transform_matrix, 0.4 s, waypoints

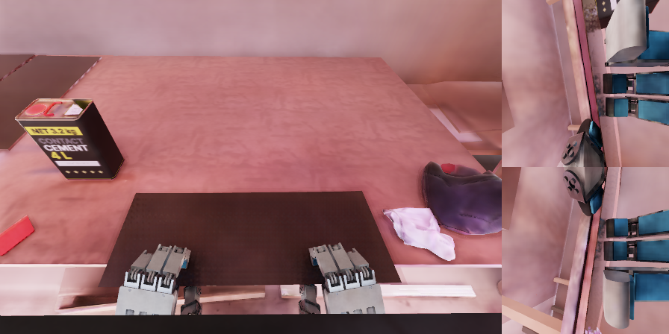R 342 -150 23, 74 9 -66, -64 39 -66, 0, tips -98 -71 132, -90 -98 127, -60 -106 117, -23 -93 59. L 339 147 23, 75 -5 -66, 63 36 69, 0, tips -98 72 131, -88 97 123, -58 105 114, -22 96 51. Base. Head 0 47. Camera 128 1 603, 68 -1 -73, -1 -100 1
right matrix: -0.197 -0.642 0.741 0.342 -0.918 0.387 0.091 -0.150 -0.345 -0.662 -0.665 0.023; gripper: 0.000; thumb: -0.098 -0.071 0.132; index: -0.090 -0.098 0.127; middle: -0.060 -0.106 0.117; ring: -0.023 -0.093 0.059
left matrix: -0.203 0.631 0.749 0.339 0.933 0.357 -0.048 0.147 -0.298 0.689 -0.661 0.023; gripper: 0.000; thumb: -0.098 0.072 0.131; index: -0.088 0.097 0.123; middle: -0.058 0.105 0.114; ring: -0.022 0.096 0.051
base: 0.000 0.000 0.000
head: 0.000 0.819

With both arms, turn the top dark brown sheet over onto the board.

right matrix: -0.197 -0.642 0.741 0.341 -0.918 0.387 0.091 -0.150 -0.345 -0.662 -0.665 0.030; middle: -0.061 -0.106 0.117; ring: -0.023 -0.094 0.060
left matrix: -0.205 0.629 0.750 0.340 0.933 0.358 -0.045 0.147 -0.297 0.690 -0.660 0.030; thumb: -0.098 0.073 0.130; middle: -0.058 0.105 0.115; ring: -0.022 0.096 0.054
base: 0.000 0.000 0.001
head: 0.000 0.817
